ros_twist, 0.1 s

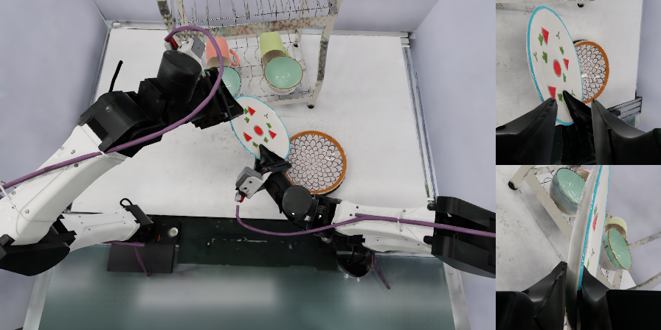R 204 -22 180, 80 60 -9, 47 -52 72, 9. L 247 46 309, 61 -48 -63, -1 -79 61, 37. Camera -38 -2 827, 30 1 -95, 4 -100 0

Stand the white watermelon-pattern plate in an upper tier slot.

right_twist: {linear: {x: -0.005, y: 0.000, z: 0.005}, angular: {x: 0.01, y: 0.02, z: 0.04}}
right_gripper: {position: 0.000}
left_twist: {linear: {x: -0.058, y: 0.112, z: -0.025}, angular: {x: -0.01, y: 0.05, z: -0.04}}
left_gripper: {position: 0.048}
